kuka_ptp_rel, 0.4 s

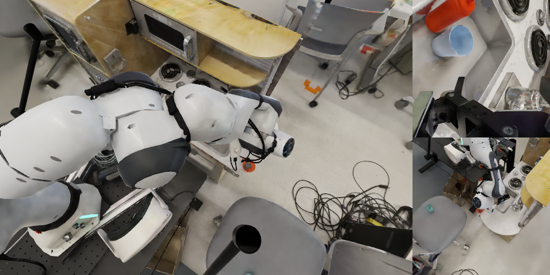R joints -32 69 -1 -75 50 112 -32, 602 -196 76, 15 74 -65, 49 52 70, 88. Camera 224 -361 888, 30 23 -92, 60 -80 0

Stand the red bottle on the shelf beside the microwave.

PTP_REL {A1 2.29, A2 -1.43, A3 -5.23, A4 -7.29, A5 7.26, A6 -4.44, A7 22.00}
